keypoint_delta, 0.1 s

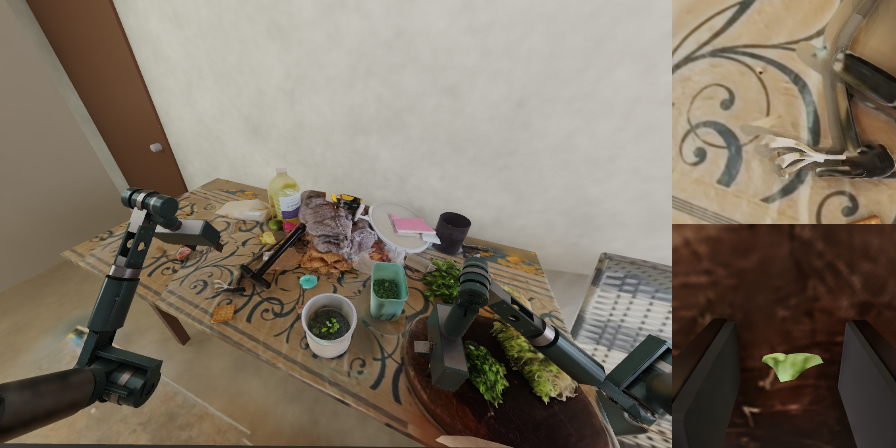R 249 616 258, 0 100 1, 24 0 97, 33. L -407 494 554, 4 88 47, 100 0 -7, 80. Base. Camera 673, 1 58 81, 100 -2 0

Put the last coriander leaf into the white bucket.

R501501501500499501500499501 L500500500500500500500500500 B500500500
